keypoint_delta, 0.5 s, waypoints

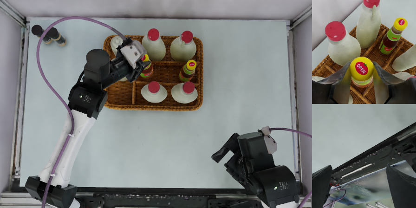R 220 787 -108, -4 99 11, 74 11 -66, 84. L -37 754 226, 74 36 56, 61 -1 -79, 31. Camera 1008, 0 99 11, 100 0 0

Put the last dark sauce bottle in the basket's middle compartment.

R500500500497499503503501497 L502555499489501516500500497
